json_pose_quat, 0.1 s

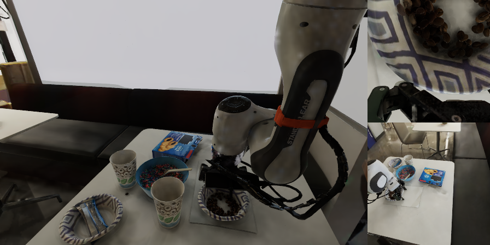R 500 44 5, 13 -24 -96, 88 48 0, 88. Camera 330 500 461, 53 -74 -41, -82 -58 -1
{"arm": {"position": [0.500, 0.044, 0.005], "rotation": [0.116, 0.505, 0.852, -0.072], "gripper": 0.088}}

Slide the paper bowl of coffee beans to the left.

{"arm": {"position": [0.475, 0.072, 0.016], "rotation": [0.120, 0.516, 0.845, -0.074]}}
